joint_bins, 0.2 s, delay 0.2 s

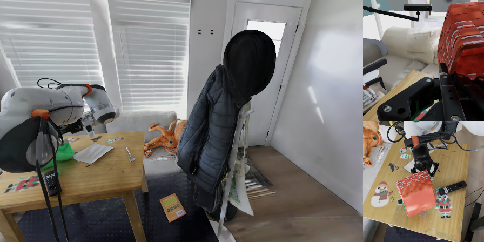R joints -9 43 9 -68 55 55 60, 540 195 158, -67 73 -15, 74 67 -5, 3. Camera 15 -434 478, 92 2 -39, 3 -100 1

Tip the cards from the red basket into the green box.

129 110 122 118 108 139 117 1
